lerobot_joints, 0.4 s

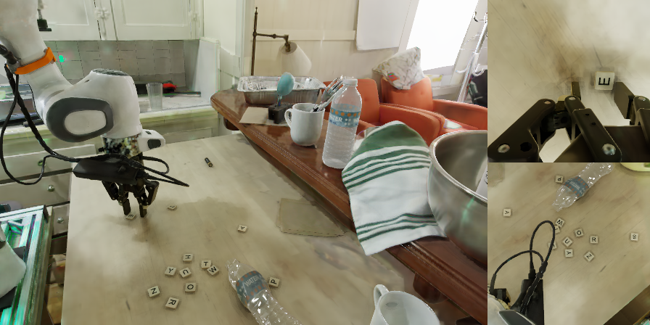R joints 13 -8 -1 -172 -3 164 -40, 304 68 15, 0 0 -100, -81 59 0, 41. Camera 280 -588 474, 40 79 -46, 90 -43 3
{"j1.pos": 13.4, "j2.pos": -7.8, "j3.pos": -1.2, "j4.pos": -171.6, "j5.pos": -2.7, "j6.pos": 164.3, "j7.pos": -39.8, "grip.pos": 46}

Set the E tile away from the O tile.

{"j1.pos": 13.1, "j2.pos": -7.9, "j3.pos": -0.9, "j4.pos": -172.3, "j5.pos": -2.8, "j6.pos": 164.9, "j7.pos": -38.5, "grip.pos": 46}
